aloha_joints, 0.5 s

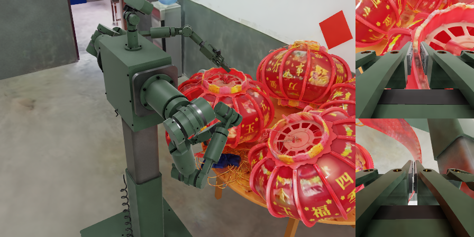R joints 110 -100 62 101 49 -107 -57, 276 -59 273, -27 66 -70, -94 -34 4, 2. L joints -144 -61 144 -73 -69 47 19, 779 275 410, 54 -54 -65, -72 -69 -2, 13. Torso joints 349. Base. Head 0 34. Camera -431 -1134 1298, 43 71 -56, 86 -52 0
[-2.513, -1.073, 2.513, -1.266, -1.197, 0.816, 0.330, 0.15, 1.916, -1.751, 1.085, 1.760, 0.850, -1.875, -0.998, 0.02, 0.349, 0.000, 0.000, 0.000, 0.000, 0.589]

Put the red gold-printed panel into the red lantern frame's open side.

[-2.542, -1.111, 2.513, -1.209, -1.214, 0.841, 0.383, 0.00, 1.808, -1.775, 1.055, 1.799, 0.779, -1.777, -0.985, 0.00, 0.349, 0.000, 0.000, 0.003, 0.000, 0.588]
